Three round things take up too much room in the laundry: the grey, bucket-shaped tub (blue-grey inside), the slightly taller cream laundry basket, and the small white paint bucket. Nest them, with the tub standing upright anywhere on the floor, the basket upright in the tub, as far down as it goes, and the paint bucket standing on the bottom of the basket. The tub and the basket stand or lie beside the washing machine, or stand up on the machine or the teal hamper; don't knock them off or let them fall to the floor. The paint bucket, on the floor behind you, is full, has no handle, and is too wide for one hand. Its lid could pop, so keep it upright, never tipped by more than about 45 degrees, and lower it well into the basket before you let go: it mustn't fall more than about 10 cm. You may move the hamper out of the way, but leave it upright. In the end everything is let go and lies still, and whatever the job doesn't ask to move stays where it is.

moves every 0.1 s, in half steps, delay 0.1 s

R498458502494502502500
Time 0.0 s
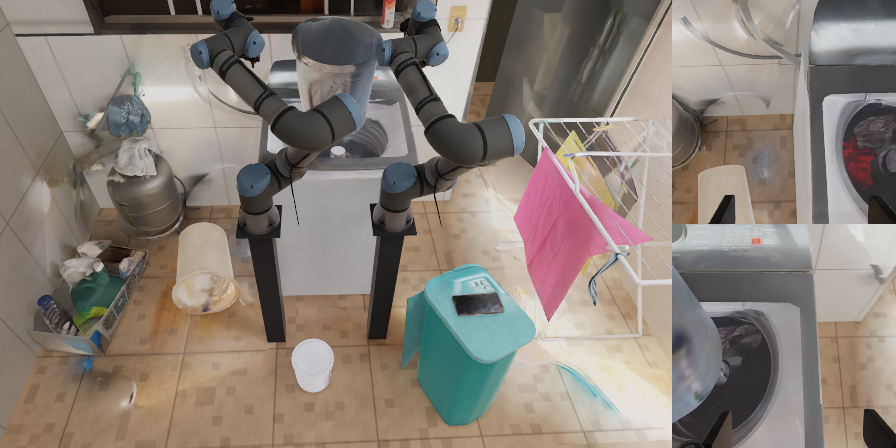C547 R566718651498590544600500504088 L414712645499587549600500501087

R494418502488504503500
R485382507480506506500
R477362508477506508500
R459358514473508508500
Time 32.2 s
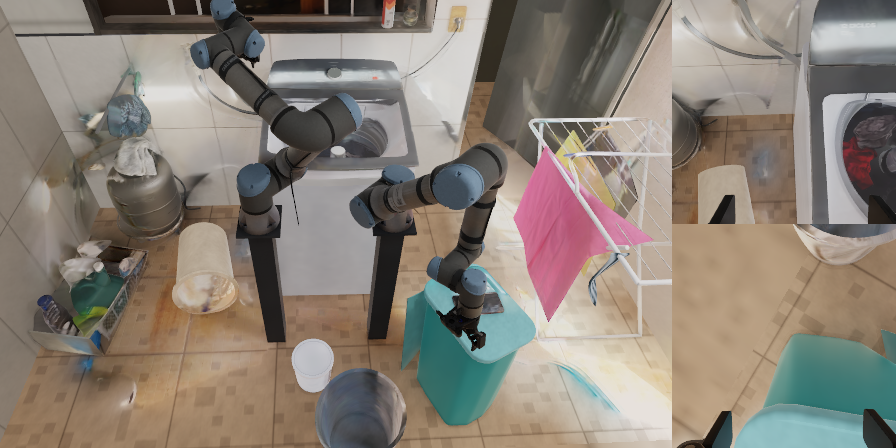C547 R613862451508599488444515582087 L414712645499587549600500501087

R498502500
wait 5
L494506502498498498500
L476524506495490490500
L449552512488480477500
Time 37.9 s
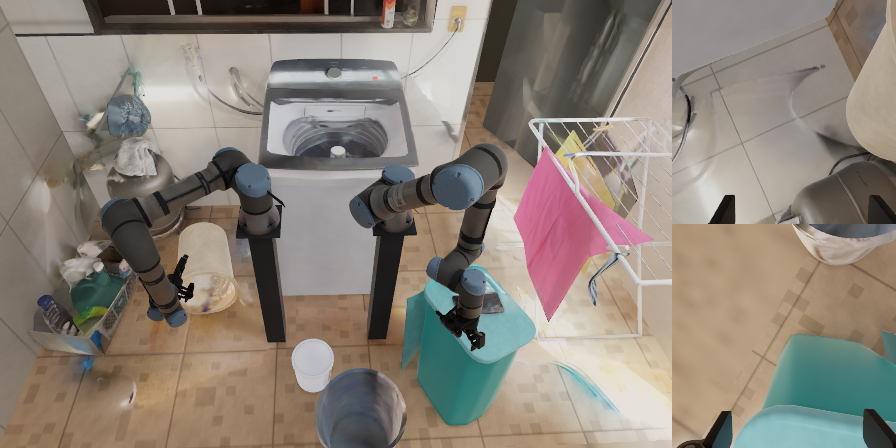C547 R613862451508599488444514582087 L334917578506515599464593488087

L529674489501446446500
L532664497504448448500
L533642505504454453500
L529614510505462461500
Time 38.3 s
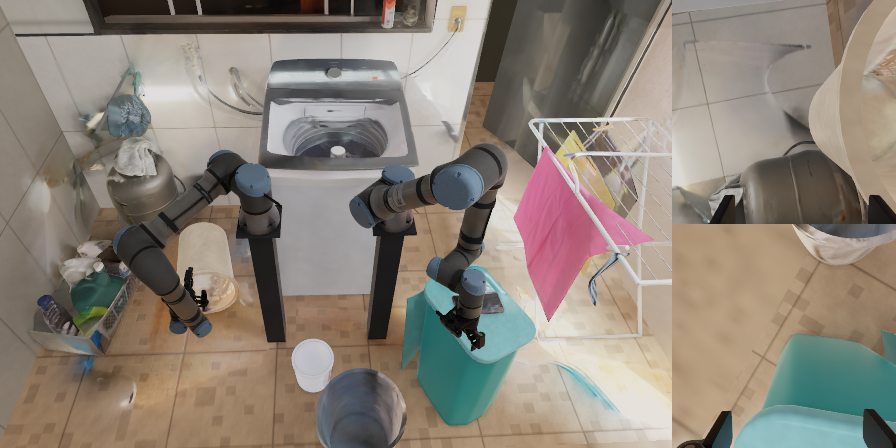C547 R613862451508599488444514582087 L337937577487516598490598483087

L521582508504472472500
L513552507502482482500
L506530503501490490500
L502514500500496496500
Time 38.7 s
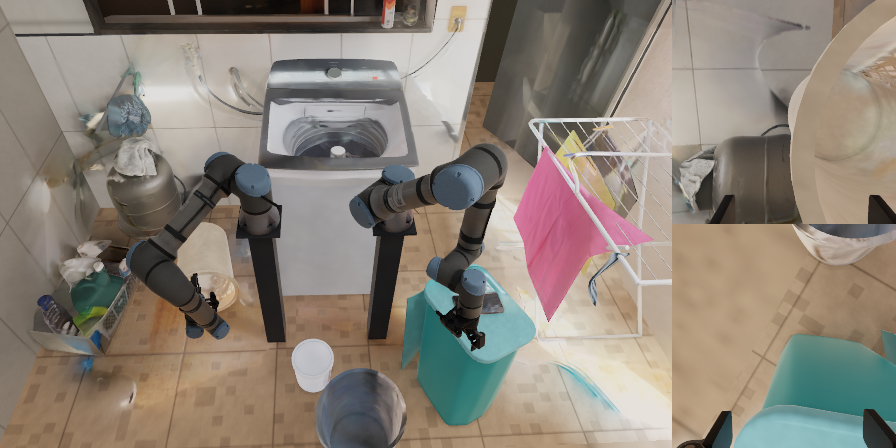C547 R613862451508599488444514582087 L340947578478516596503599484087

L500506498
hold
hold
hold
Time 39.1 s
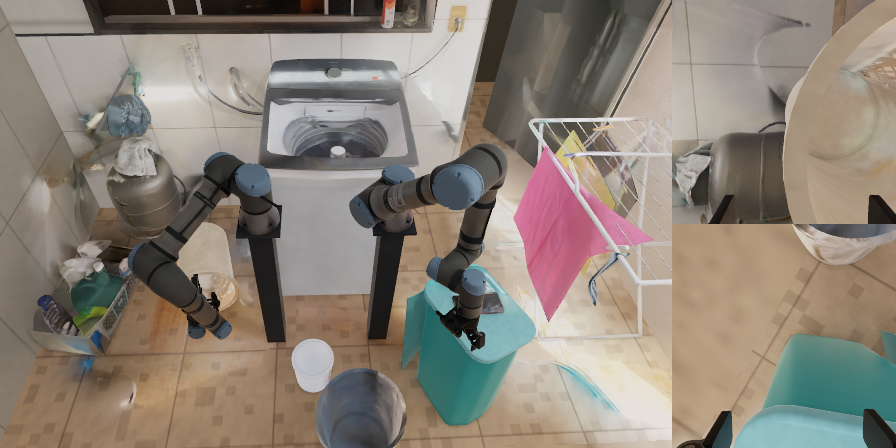C547 R613862451508599488444514582087 L340948578478516596504599484087

L490504525500498500500
L475510580498496500500
L467510637500492500500
L471506653502492500500
L482502624502494500500
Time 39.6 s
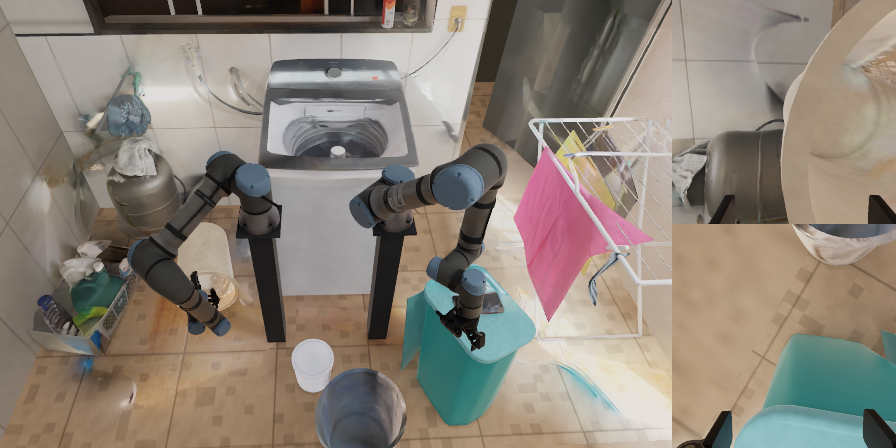C547 R613862451508599488444514582087 L337949588476517596504599484087

L491498583
L498498546
L500498524
L501498512
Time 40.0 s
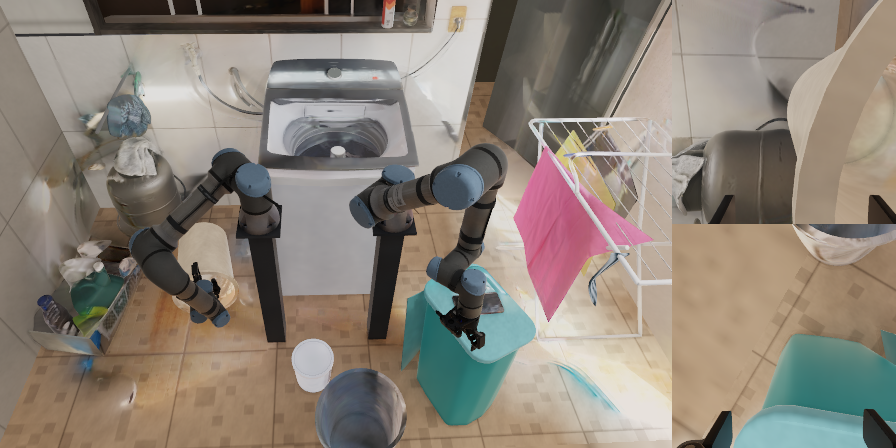C547 R613862451508599488444514582087 L335949597474516595504599484087

L503498508
L502500504
hold
hold
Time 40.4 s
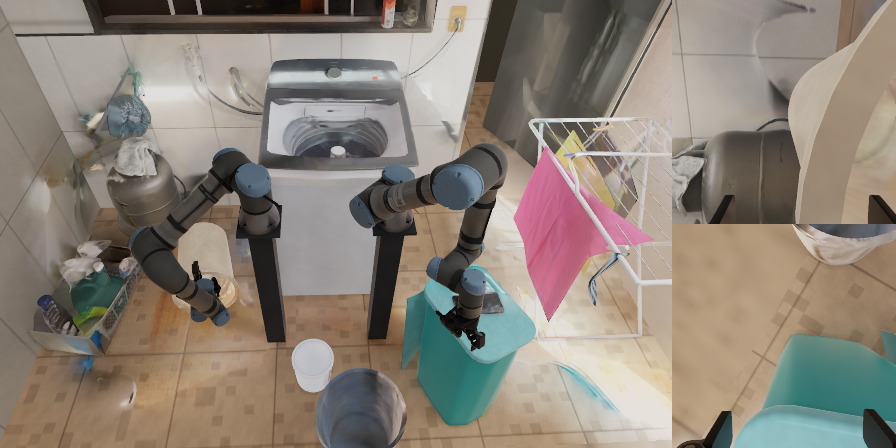C547 R613862451508599488444514582087 L335949598474516595504599484087

hold
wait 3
L498500498500500500460
L498500498500500500460
L500500500500500500460
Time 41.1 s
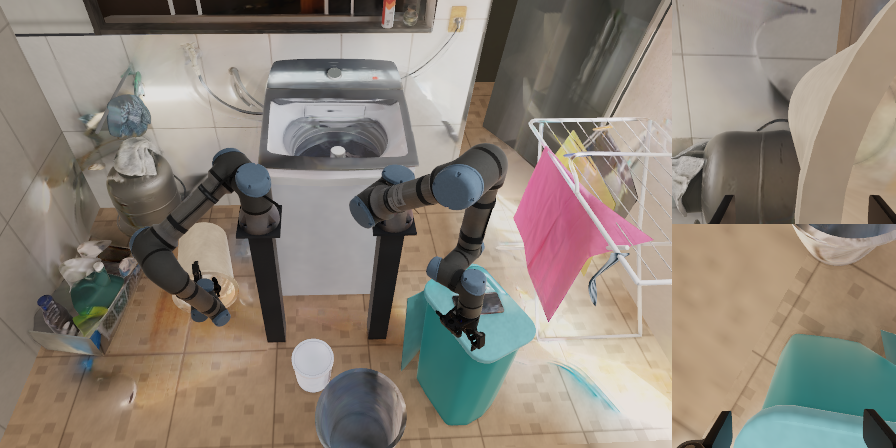C547 R613862451508599488444514582087 L336949598474516595504599485087

hold
L500500500500500500460
L500500500500500500460
L500500500500500500460
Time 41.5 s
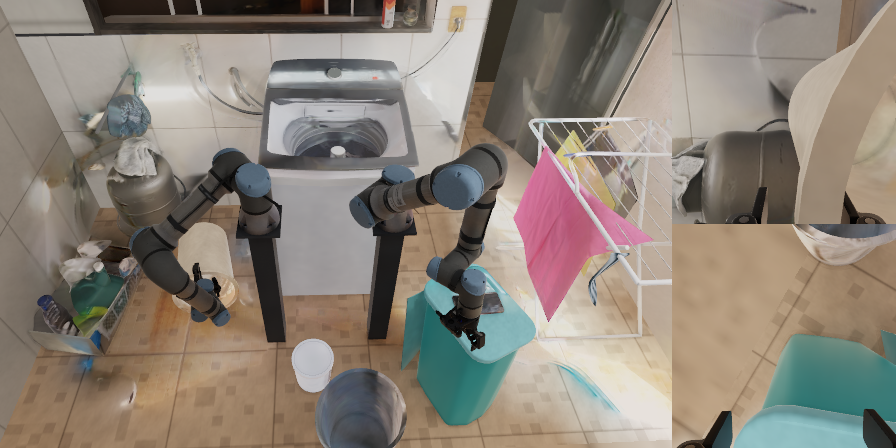C547 R613862451508599488444514582087 L336949598474516595504599485047

L500500500500500500460
L500500500500500500460
L500500500500500500471
L500500500500500500486
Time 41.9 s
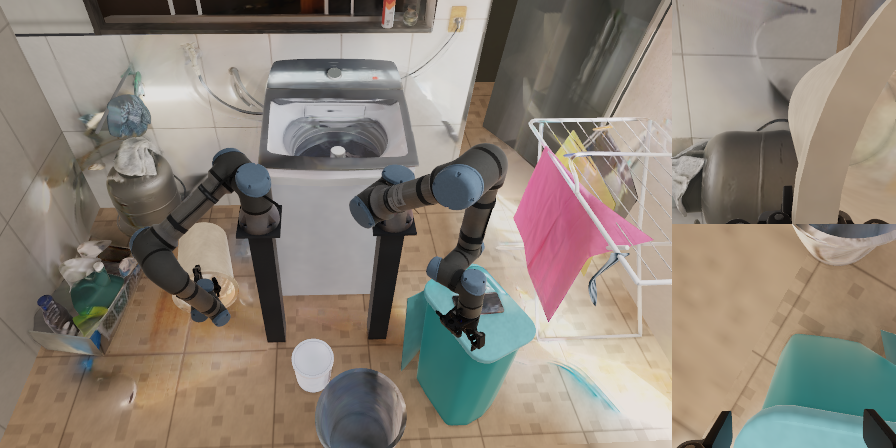C547 R613862451508599488444514582087 L336949598474516595504599485008

L500500500500500500492
L500500500500500500493
L500500500500500500493
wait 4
L500474500
L500448500
L504410480490506497493
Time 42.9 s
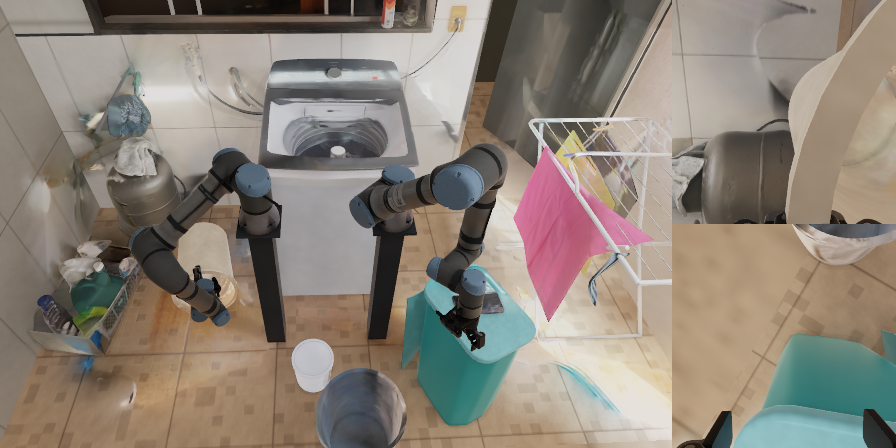C547 R613862451508599488444514582087 L336948598474516595505599485007

L507382459478512496493
L511362441467518493493
L512350429459522491493
L516342422455522492493
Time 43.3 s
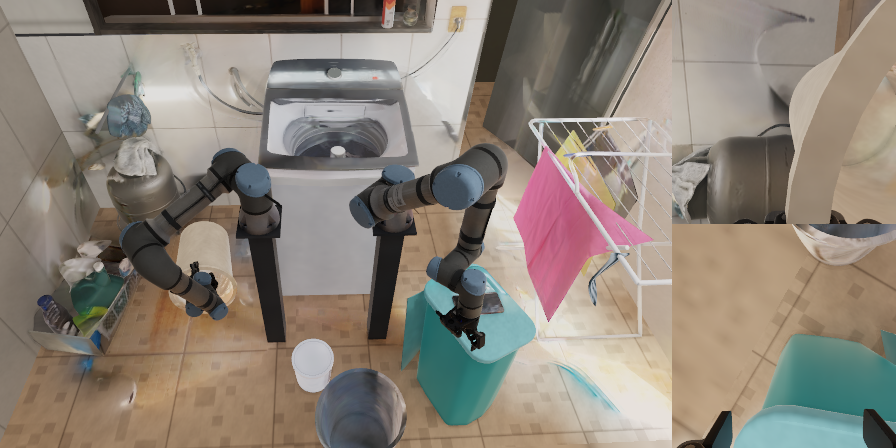C547 R613862451508599488444514582087 L337934593480525595505597475007

L517340418455524492493
L513376439465518495493
L513376437465518495493
L515374437464518497493
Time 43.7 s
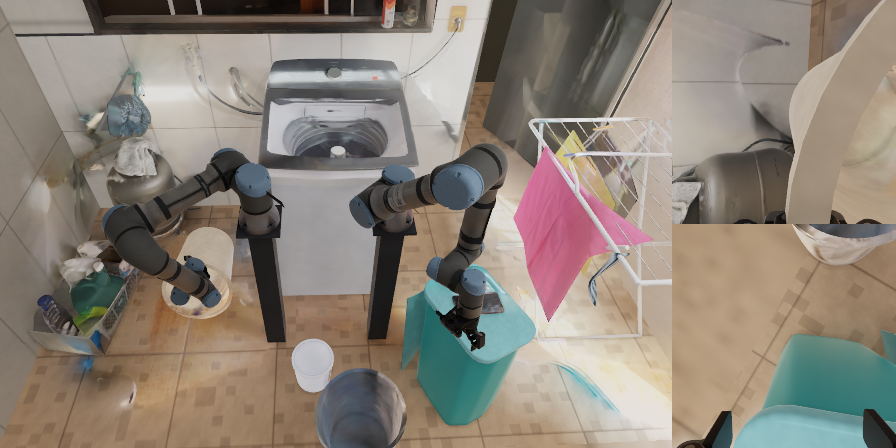C547 R613862451508599488444514582087 L338916585490542590505591459007

L516362428460520497493
L516350422456522498493
L517344420454522498493
L517340418454524500493
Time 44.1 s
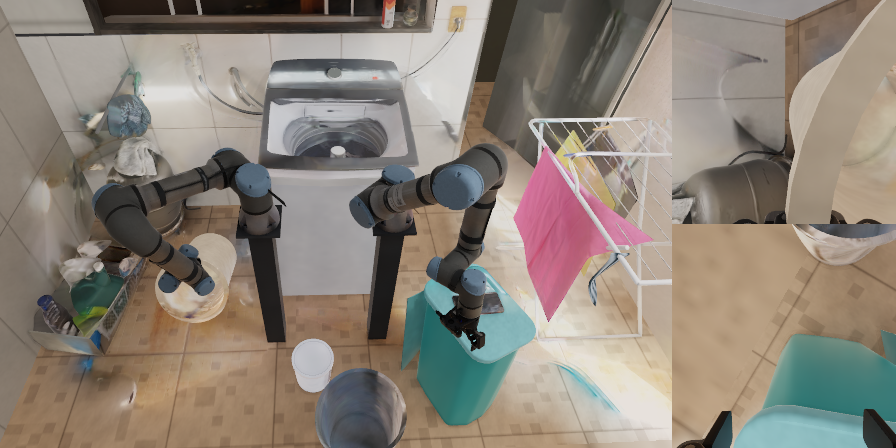C547 R613862451508599488444514582087 L340900576498557582502582443007

L519338418454524500493
L515376439464518501493
L515376439464518501493
L515372439464520503493
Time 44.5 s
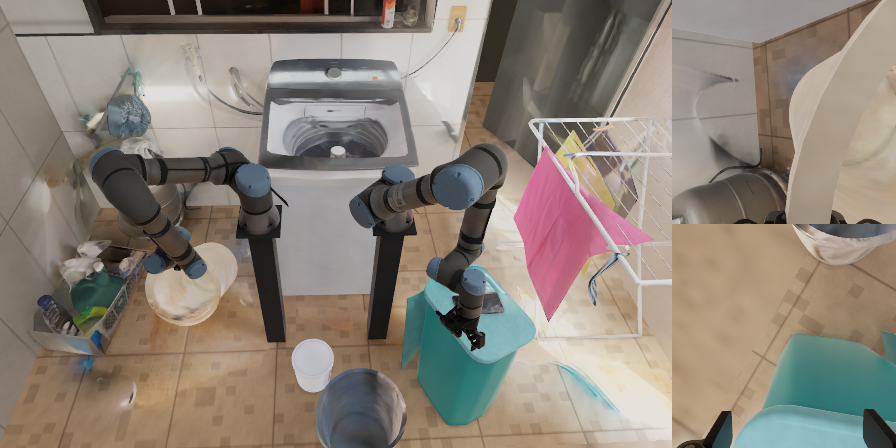C547 R613862451508599488444514582087 L342882566504570571496571430007

L516360430460522503493
L516348424456522506493
L517342420455524508493
L517340418455524508493
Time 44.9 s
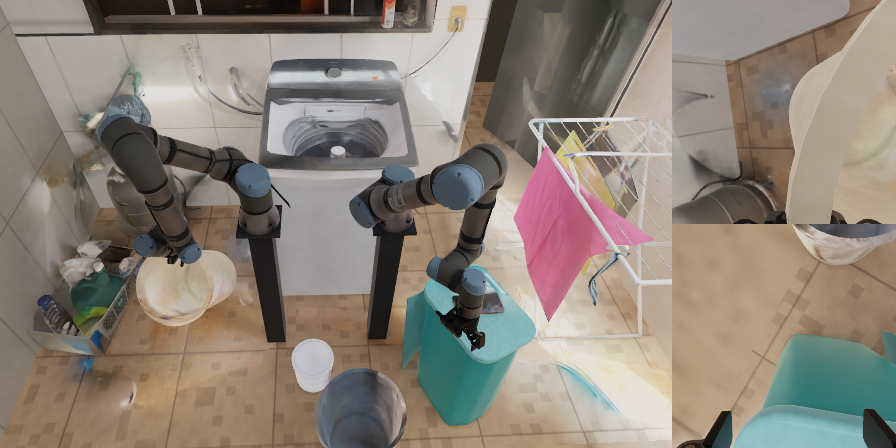C547 R613862451508599488444514582087 L343865558509581558488558420007

L519338418455524510493
L519338418455524510493
L517338418455524512493
L517338418455526514493
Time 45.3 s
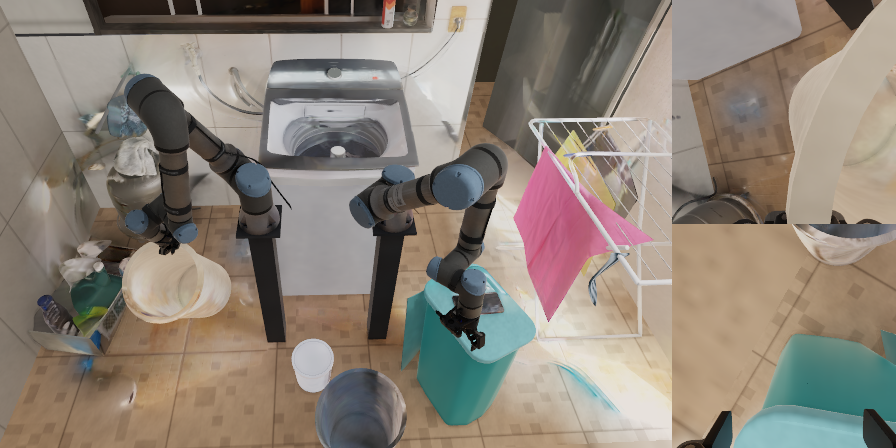C547 R613862451508599488444514582087 L345846547510591540477541412007

L517336418455526514493
L517336418455526516493
L517336418455524516493
L517336418455524518493
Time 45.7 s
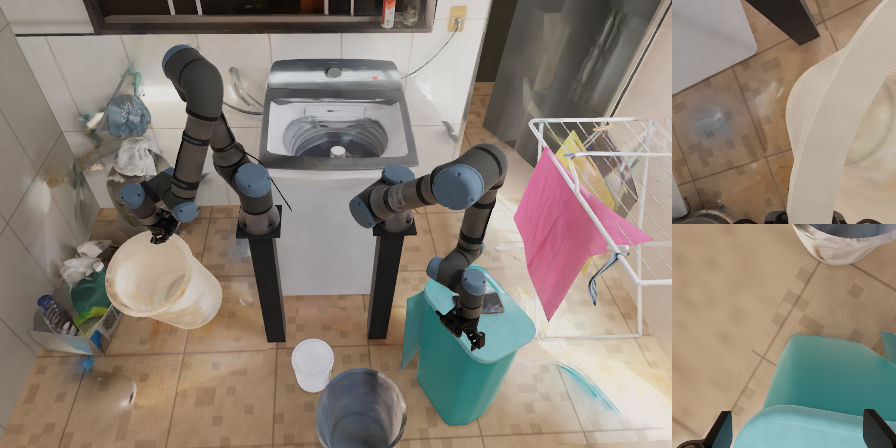C547 R613862451508599488444514582087 L347826537508597521465523409007

L517336416455524518493
L513374437467518515493
L513374437467518515493
L510370433467520517493
